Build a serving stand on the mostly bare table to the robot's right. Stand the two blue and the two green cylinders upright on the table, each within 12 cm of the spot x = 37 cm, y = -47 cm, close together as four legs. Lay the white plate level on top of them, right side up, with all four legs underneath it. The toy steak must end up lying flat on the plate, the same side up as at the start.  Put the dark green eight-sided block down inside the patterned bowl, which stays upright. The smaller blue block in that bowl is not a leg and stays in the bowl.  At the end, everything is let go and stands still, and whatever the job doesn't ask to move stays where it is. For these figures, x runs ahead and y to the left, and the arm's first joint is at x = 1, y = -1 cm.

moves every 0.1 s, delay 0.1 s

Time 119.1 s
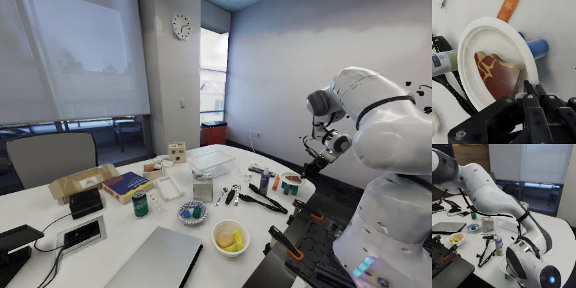C520 R639629456437578495577563505006e613500396

R500497501
R500497500
R500497499
R500497498
R500497498
R500498498
R500498498
R500498498
R500498498
R500498498
R500498498
R499498498
R499498499
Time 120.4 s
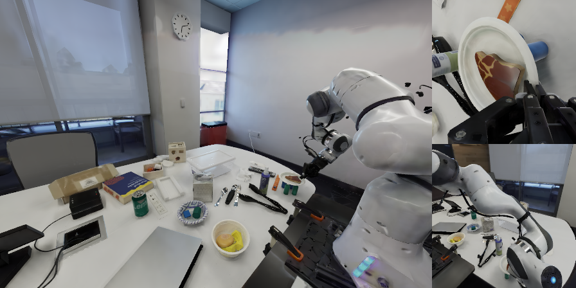C520 R639629457437577495577563506006e613501397

hold
hold
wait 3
R499506499500500501495
R499510499
R500513499499500502495
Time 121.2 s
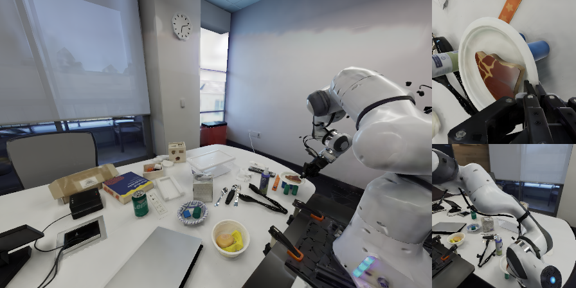C520 R639629457437577496577564505006e613501396

R500515501499500503495
R502514502
R503515503
R504515505
R504514506
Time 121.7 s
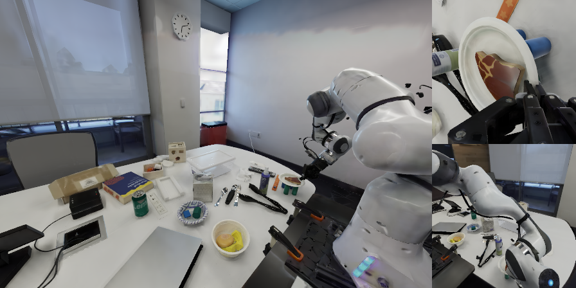C520 R638631455436576495576565504006e613502397

R503514506
R503513507
R503511507
R504510507
R504509507
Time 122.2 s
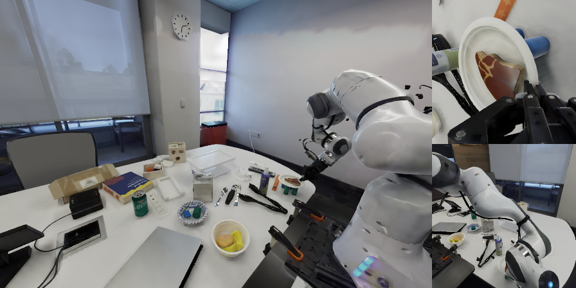C520 R638632455435576494576565504006e614503397

R504509507
R504509507
R503508507
R502506505
R501503503
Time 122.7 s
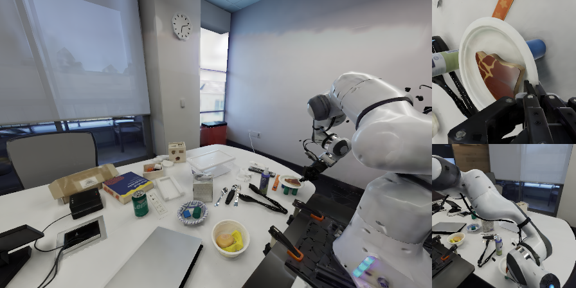C520 R639634456435576495576565504006e615505397

R500500502
hold
hold
hold
hold
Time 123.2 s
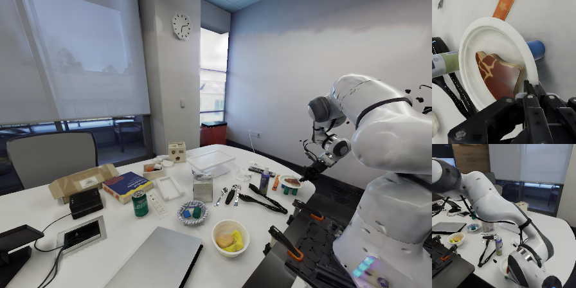C520 R639635457434575495575566505006e616506397

hold
R500500499500500499525
R500500499500500499525
R500500499500500499524
R500500499500500499514
R500500499500500499506
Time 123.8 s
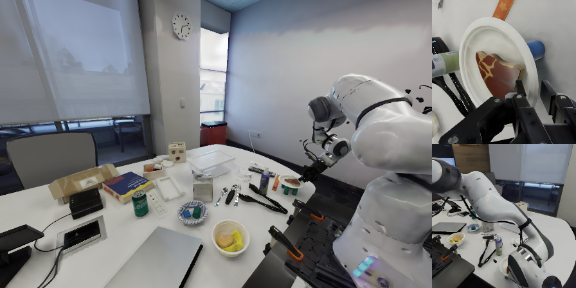C520 R639635457434575495575566505028e616506397

hold
hold
hold
hold
hold
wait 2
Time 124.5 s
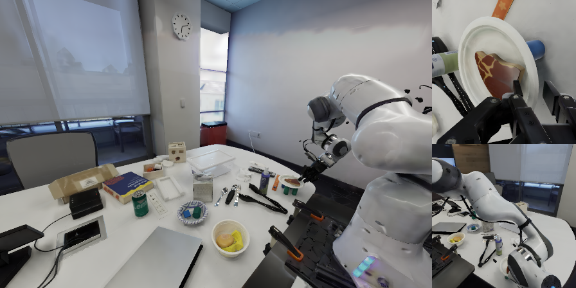C520 R639635457435575495575566505031e616506397

R506494500
R511489501
R519480501
R525472502
R525459502
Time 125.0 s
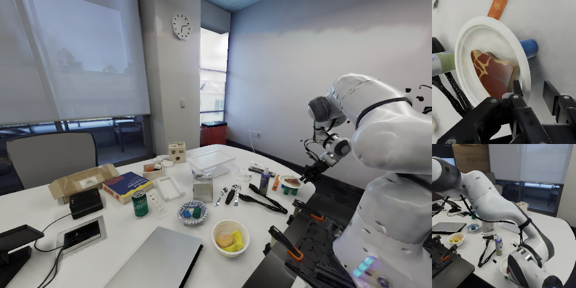C520 R643633457436577496577564505031e616505397

R524448501499499503500
R517436500499499504540
R511428499499499504540
R504445498498499504540
R499464496497500503540
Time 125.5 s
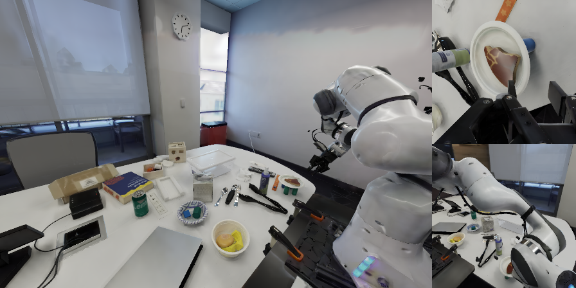C520 R651616459437577497577563506047e618498395

R496483493497500503537
R495495491496499503528
R495498490496499503519
R495497492497499503510
R497497495498499502500
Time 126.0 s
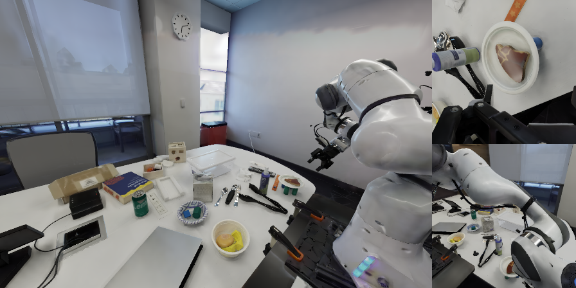C520 R651610458436577497576564506088e618494393

R499496498
R500496500
R501496502
R501496502
R501497502
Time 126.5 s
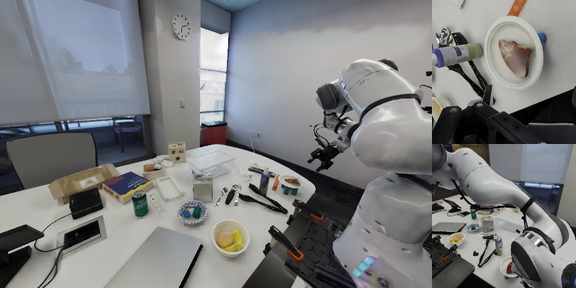C520 R650610457435576495575565505088e619493393

R501499502
hold
hold
hold
R501502500
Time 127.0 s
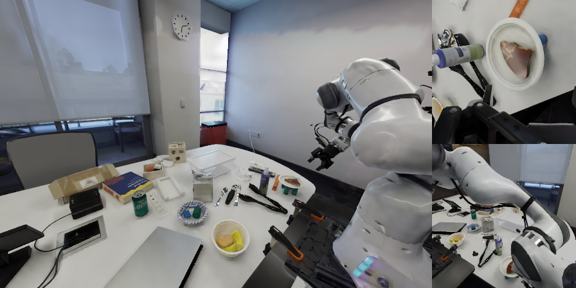C520 R650609457434575495575566505088e619493393

R501502500
R501502500
R501502500
R501502500
R501502500
R501502500
R501502500
R501502500
R501502500
R501502500
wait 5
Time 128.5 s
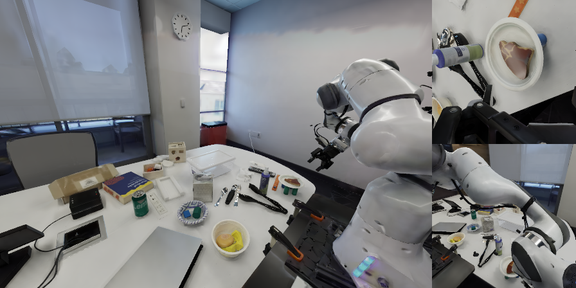C520 R650609457434575495575566506088e619493393

hold
hold
hold
hold
hold
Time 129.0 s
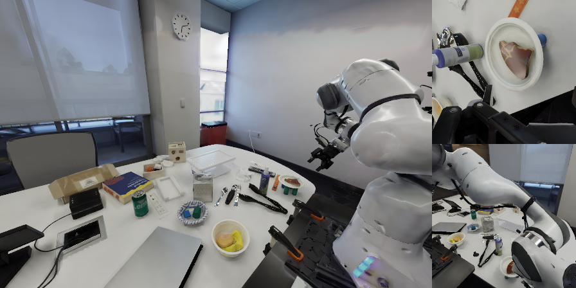C520 R650609457435575495575566506088e619493393

done
